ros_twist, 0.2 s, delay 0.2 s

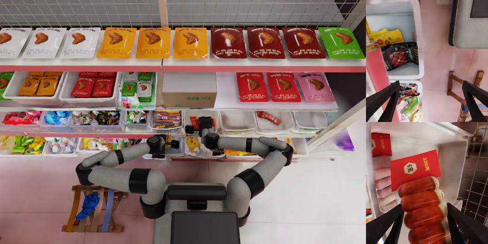R 449 -55 554, 74 11 -66, 66 5 75, 57. L 309 186 474, 1 0 -100, -100 0 -1, 89. Camera -106 33 1592, 47 2 -88, 2 -100 -1

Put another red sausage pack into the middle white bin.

right_twist: {linear: {x: -0.065, y: -0.091, z: 0.070}, angular: {x: 0.22, y: 0.27, z: 0.10}}
right_gripper: {position: 0.019}
left_twist: {linear: {x: 0.000, y: 0.000, z: 0.000}, angular: {x: 0.00, y: 0.00, z: 0.00}}
left_gripper: {position: 0.089}
